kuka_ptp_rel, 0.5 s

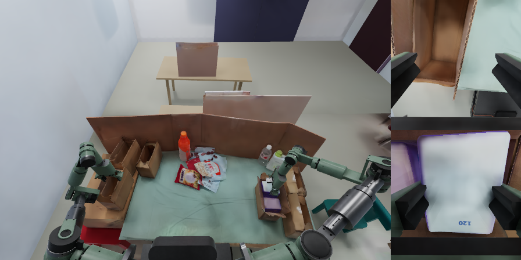R joints -7 20 -6 -102 93 70 -40, 405 -504 154, 0 0 -100, 99 -11 0, 59. L joints 35 62 -79 -110 -72 142 -67, 414 457 270, 1 0 -100, 4 -100 1, 75. Camera -77 -31 1254, 67 0 -75, -1 -100 -1

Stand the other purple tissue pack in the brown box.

R: PTP_REL {A1 -2.81, A2 1.54, A3 -1.04, A4 1.16, A5 -1.69, A6 -3.41, A7 0.42}
R: GRIP(17.9)
